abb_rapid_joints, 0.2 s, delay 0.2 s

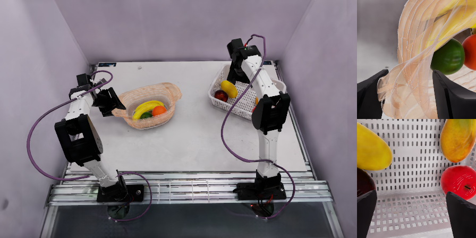R joints 12 128 130 -75 28 32, 472 -270 167, 36 -41 -84, -46 -86 23, 79. L joints 18 99 76 -45 28 -9, 367 332 118, 44 -36 -82, 24 -84 49, 51. Camera -180 34 949, 51 1 -86, -1 -100 -2
T_ROB_R: MoveAbsJ [11.6,128.1,130.1,-74.6,28.1,32.4], vmax, fine, tool0;
T_ROB_R: g_MoveTo 79.2;
T_ROB_L: MoveAbsJ [17.9,99.4,75.6,-45.3,28.3,-8.8], vmax, fine, tool0;
T_ROB_L: g_MoveTo 51.4;

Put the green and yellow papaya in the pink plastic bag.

T_ROB_R: MoveAbsJ [4.1,133.6,134.1,-75.1,32.9,32.7], vmax, fine, tool0;
T_ROB_R: g_MoveTo 78.4;
T_ROB_L: g_MoveTo 11.4;
